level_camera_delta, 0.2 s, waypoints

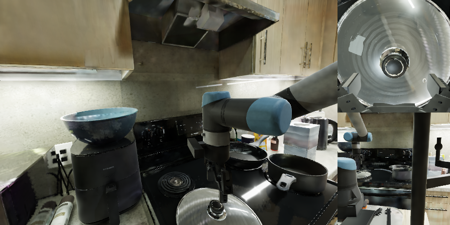R 133 302 363, 0 100 0, -6 0 100, 85. Camera 417, -1 14 99, 100 6 0

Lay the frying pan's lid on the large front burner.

R500446500500500500499
